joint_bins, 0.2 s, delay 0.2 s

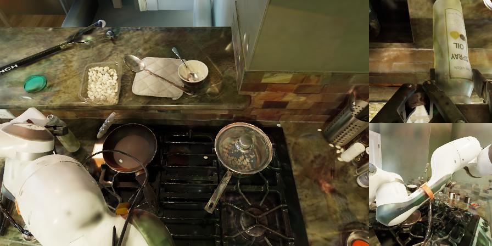R joints 19 35 29 -89 -65 137 79, 645 484 162, 64 2 -77, -4 100 -1, 51. Camera 230 0 875, 54 4 -84, 6 -100 -1

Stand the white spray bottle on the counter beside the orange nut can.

128 128 128 128 128 128 129 34
